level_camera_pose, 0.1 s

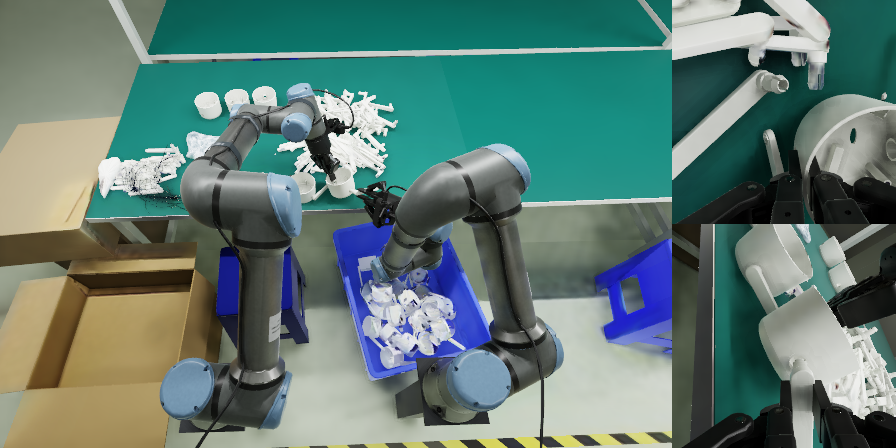R 83 980 682, -68 36 64, 11 -81 58, 16. L -16 996 760, 30 91 -29, 66 -42 -63, 5. Camera 1043, 0 87 50, 100 0 0
R521745420432536564511419558016 L496749440530591471566458437005

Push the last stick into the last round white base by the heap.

R519746422433536564511419558000 L496749440530591471566458437000
